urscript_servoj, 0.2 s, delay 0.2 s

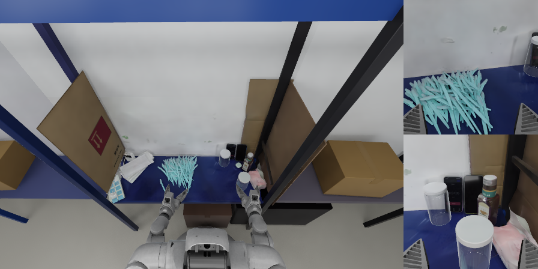R joints -96 1 7 -161 5 -55 0, 422 -264 222, 87 -4 -50, -5 -100 -1, 119. L joints 99 -1 -2 -150 7 37 -17, 424 186 184, 87 -17 -45, -19 -98 0, 119. Camera -74 7 1358, 63 2 -77, 2 -100 -1
servoj([-1.6812, 0.0130, 0.1144, -2.8144, 0.0919, -0.9556, -0.0017]) # right
rq_move(3) # right
servoj([1.7283, -0.0212, -0.0386, -2.6210, 0.1141, 0.6448, -0.2897]) # left
rq_move(2) # left

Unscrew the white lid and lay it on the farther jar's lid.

servoj([-1.5267, 0.0081, 0.0998, -2.7503, 0.0837, -1.0820, -0.0289]) # right
servoj([1.5886, 0.0217, -0.0039, -2.5056, 0.1268, 0.6845, -0.3049]) # left
